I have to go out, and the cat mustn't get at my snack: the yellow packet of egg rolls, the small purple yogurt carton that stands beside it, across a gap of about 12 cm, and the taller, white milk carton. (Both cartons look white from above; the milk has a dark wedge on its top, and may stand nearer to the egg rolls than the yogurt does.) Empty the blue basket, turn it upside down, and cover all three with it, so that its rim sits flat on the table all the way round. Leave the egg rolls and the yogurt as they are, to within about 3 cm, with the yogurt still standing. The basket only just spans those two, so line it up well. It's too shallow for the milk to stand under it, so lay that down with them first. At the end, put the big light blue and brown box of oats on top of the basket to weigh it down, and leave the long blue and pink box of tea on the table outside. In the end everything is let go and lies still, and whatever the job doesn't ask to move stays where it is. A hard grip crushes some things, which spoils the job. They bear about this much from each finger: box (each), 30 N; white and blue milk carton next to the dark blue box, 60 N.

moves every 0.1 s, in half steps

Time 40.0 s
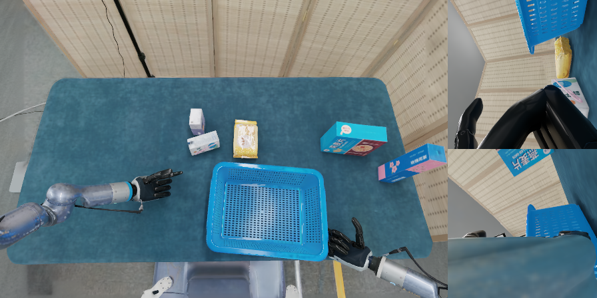C568 R583690265475473593448585511099e605620209 L460687301583477551513597522099e397602241

L523504475470496476500
L524506473467496477500
L525506476469496478500
L525506476470496476500
L525508476470494476500
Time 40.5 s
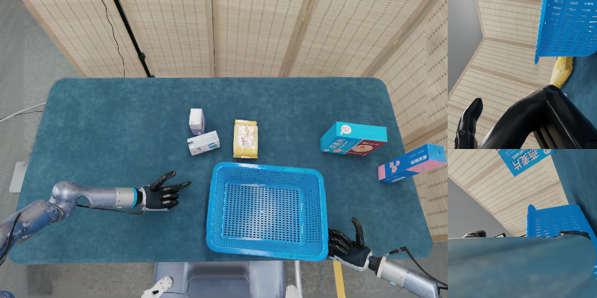C568 R583690265475473593448585511099e605620209 L465688296575476562532595497099e401609243

L523508475470494476500
L521508478473496479500
L514506483482498484500
L512506486484498488500
L511506488484496488500
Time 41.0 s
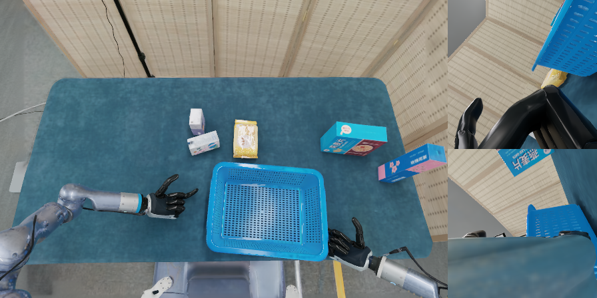C568 R583690266475473593448585511099e605620209 L469690292569478569546587481099e404617243

L512506486484498488500
L512504486485498490500
L511504488490498490500
L510504490490498490500
L506502495492498494500
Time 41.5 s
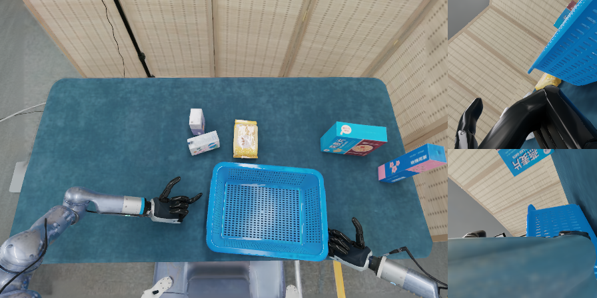C568 R583690265475473593448585511099e605620209 L471691290566480573553580474099e406622242

L505500496
hold
hold
hold
R496500502504498498500 L503500495497498498500
R493500503507494493500 L507502490493496495500
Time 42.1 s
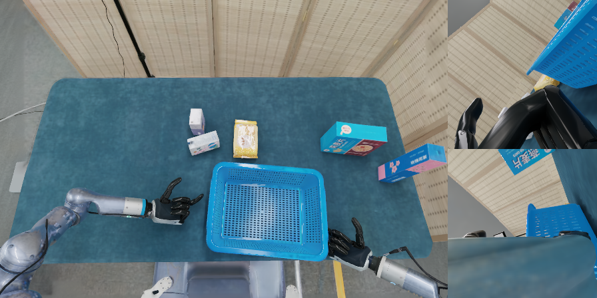C568 R582690265473472592450586511099e605620209 L472691289565481574555579472099e406622241

R488498504515492486500 L512504484489492492500
R485496507520488482500 L516504482485488490500
R486496510521488481500 L519506477485486487500
R483496510522488479500 L518506478485486487500
R480496508517490483500 L522506479485488490500
